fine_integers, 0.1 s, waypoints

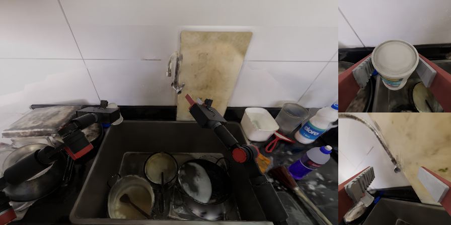R 621 -110 263, 90 43 9, 41 -73 -55, 70. L 639 281 184, 86 -7 -50, -8 -100 0, 55. Base. Head 0 44. Camera 105 0 671, 72 0 -69, 0 -100 0
62099,-11045,26310,-17298,1175,-16549,6952,63874,28149,18441,26809,-1114,15467,5474,0,0,0,-2,7672

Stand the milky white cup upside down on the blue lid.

62012,-10978,26256,-17289,1237,-16505,6997,65621,29017,16794,26868,-1148,15410,4949,-2,-1,0,1,7614
